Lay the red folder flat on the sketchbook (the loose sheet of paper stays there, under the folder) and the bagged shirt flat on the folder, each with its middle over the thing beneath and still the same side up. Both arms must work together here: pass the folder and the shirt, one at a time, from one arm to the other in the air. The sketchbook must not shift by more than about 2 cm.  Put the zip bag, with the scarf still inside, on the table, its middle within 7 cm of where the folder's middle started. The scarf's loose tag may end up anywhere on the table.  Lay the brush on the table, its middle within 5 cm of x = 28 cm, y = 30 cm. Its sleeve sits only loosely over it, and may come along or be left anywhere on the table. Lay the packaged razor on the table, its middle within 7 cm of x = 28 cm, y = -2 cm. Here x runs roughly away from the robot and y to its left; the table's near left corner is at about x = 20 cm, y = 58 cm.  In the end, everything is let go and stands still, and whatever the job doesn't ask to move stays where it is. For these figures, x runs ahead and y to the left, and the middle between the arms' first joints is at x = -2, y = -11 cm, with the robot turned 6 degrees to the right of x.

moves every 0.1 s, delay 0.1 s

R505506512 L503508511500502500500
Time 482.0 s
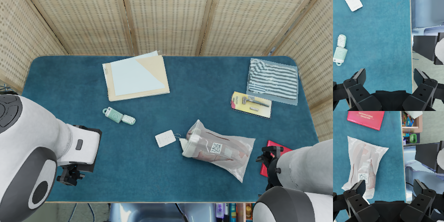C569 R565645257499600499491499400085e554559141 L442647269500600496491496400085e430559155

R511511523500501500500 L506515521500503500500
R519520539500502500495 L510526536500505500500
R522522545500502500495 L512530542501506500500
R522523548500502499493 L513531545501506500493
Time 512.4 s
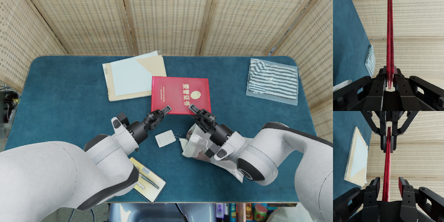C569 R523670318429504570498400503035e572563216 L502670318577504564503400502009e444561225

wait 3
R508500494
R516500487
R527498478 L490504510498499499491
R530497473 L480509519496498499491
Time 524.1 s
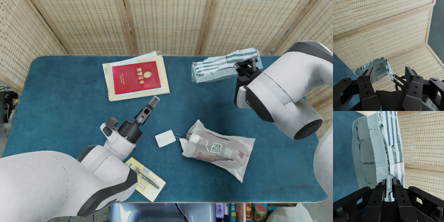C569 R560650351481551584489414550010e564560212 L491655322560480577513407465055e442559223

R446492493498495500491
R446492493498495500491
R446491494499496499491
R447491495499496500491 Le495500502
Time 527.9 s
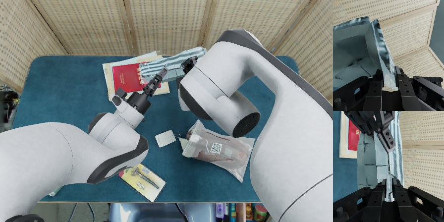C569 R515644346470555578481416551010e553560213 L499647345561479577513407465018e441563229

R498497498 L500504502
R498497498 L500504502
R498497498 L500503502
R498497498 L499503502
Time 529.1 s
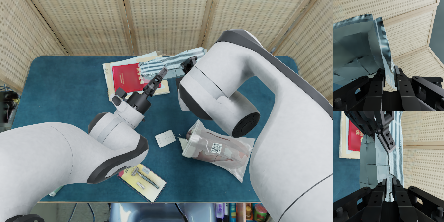C569 R515644346470555578481416551010e553560213 L499647345561479577512407465016e441563229

R499496498 L499504502
R499496499 L499504502
R499496499500499500531 L499504502
R499497499500499500531 L499504502
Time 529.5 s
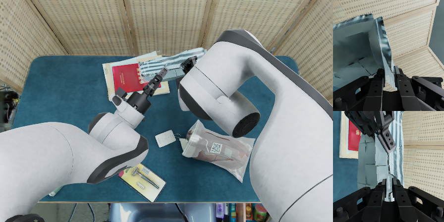C569 R515644346470555578481416551010e553560212 L499647345561479577512407465015e441563229

R499498499500500500530 L499504502
R501501499500500500521
R504497493500500500512
R507490486
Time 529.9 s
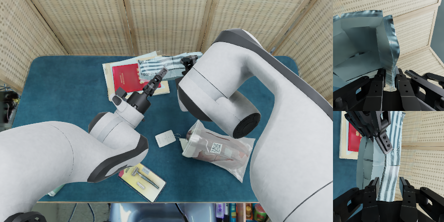C569 R515642346470554578481416551039e553559210 L498648345561480577513407465014e441563230

R511482475
R513480470
R525483476500501500505 L492504509496500499490
R536487484500502500505 L484507520493501498490
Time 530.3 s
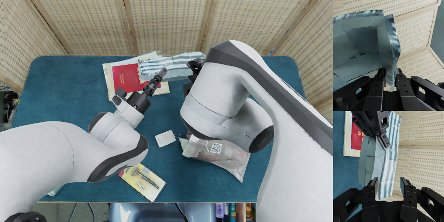C569 R520635337470554579481416551041e552555198 L498648345560480577512407466013e441563230

R547489494501504500511 L474511534489503498490
R550491497501504501508 L470513540487505497490
R550490497501504501513 L469515541486504498490e485513521
R549490497501504500507 L471514540486504497490e485515521
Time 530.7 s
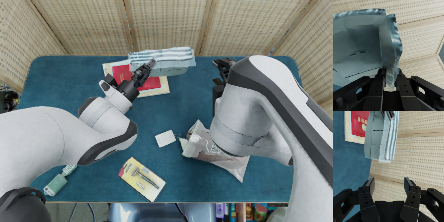C569 R540630334475553581485415550054e550553187 L487653359563490577507402482013e438566236

R549490496501504500512 L472514540485504497490
R548490497501504501507 L471514541486505497490
R550490497500504501512 L470514541486505497490
R551490497500504500507 L469515541486504497490
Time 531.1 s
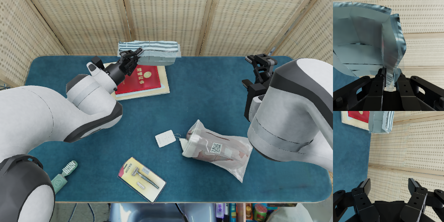C569 R562626333481551584489414550068e550552183 L474658375567503575501400503012e433574244

R549490497501504500512 L469514541486504497490
R549490497501504500508 L470513541486504497490
R537492498501503500509 L469514541486504497490
R525494500 L468515541485504497490
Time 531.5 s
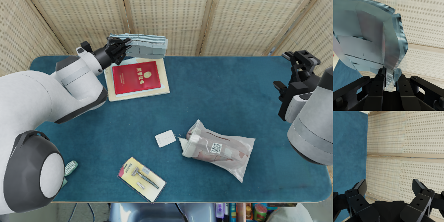C569 R583621331486550586492413549082e552552182 L461664391571514569496403524012e429585254

R509498501 L476511532489503497490
R503500501 L484507524493503498490
L493503510497501499490
L497500504
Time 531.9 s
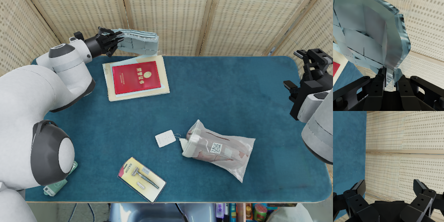C569 R587620331487549586492413549085e553552183 L452669403574521564494407537012e427597262

hold
hold
hold
hold
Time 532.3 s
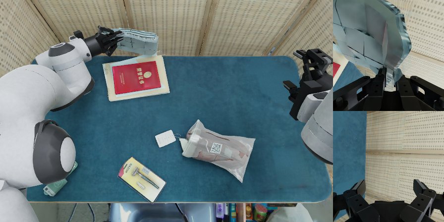C569 R587620331487550586492413549085e553552183 L452669403574521563494408538012e427598262

hold
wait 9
L501503499497497501490
L501506498494493502490
L503509493491490504490
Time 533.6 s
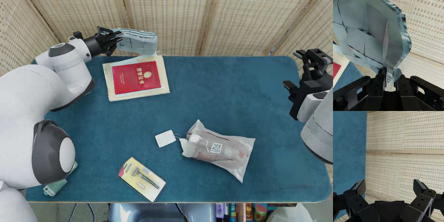C569 R587620332487550586492413549085e553552183 L451670403572523565494409540011e427597262

L504509489490489504490
L504509479490492503490
L504508473492495502490
L503511470496498501490
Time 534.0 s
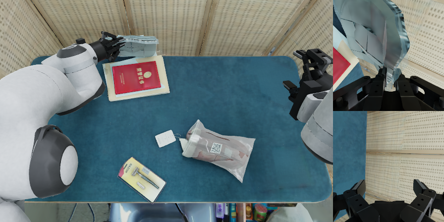C569 R587620332487550586492413549085e553552183 L453673397562536570492414551011e432589257

L502513471
L504516473503499500490
L503516475505499500490
L503518477506500501490
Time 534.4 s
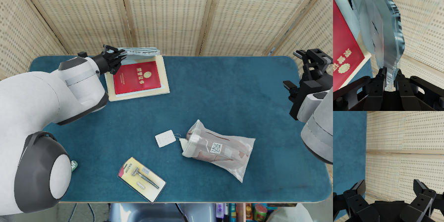C569 R587620332487550586492413549085e553552183 L454679385560537571492414551011e433583253

L503520478506501501490
L502521479507500500490
L503521479508499500490
L503522480508500501490
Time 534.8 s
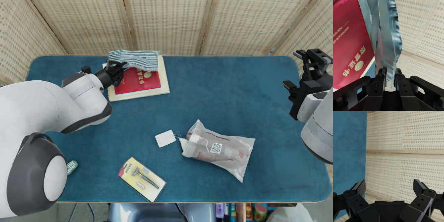C569 R587620332487550586492413549085e553552183 L456688376560531574493410543011e432582253

L503522480508500501490
L502520480507500501490
L502520478507500501490
L503519478506500500490
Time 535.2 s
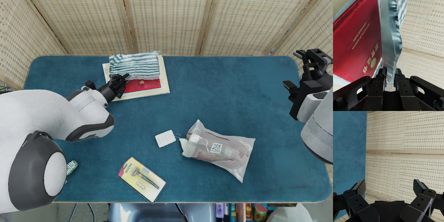C569 R587620332487550586492413549085e553552183 L457697367559524577495406533011e430584254

L503520478506500500490
L502516483504500500490
L501510489503499500490
L500503496
